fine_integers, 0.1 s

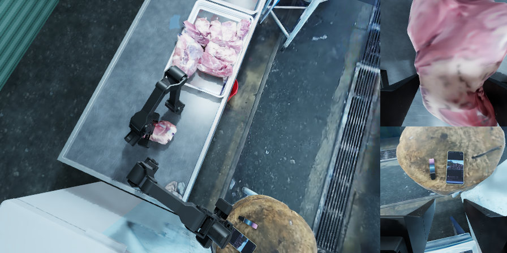R 412 -267 228, 55 -11 -83, -19 -98 0, 46. L -64 -8 74, -1 1 -100, -12 99 2, 86. Camera 197 -86 1082, -8 18 -98, 92 39 0
41186,-26680,22789,29356,-2881,8979,4578,-6412,-798,7427,1883,-31308,-240,8563

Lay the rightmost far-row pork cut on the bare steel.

41184,-26680,22784,29356,-2898,8964,4638,-6404,-714,7484,1971,-31258,-407,8564
